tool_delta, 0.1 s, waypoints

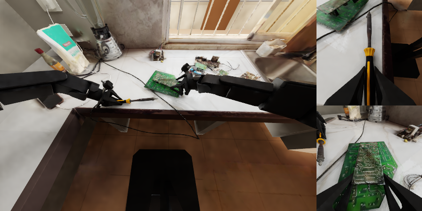R 89 374 363, -76 47 44, 50 0 86, 65. L -204 388 254, 71 70 5, 7 1 -100, 21. Base. Camera 402, -1 86 51, 100 1 0

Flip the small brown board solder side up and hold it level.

R500500500500500500489 L499496499501500500479 B500500500
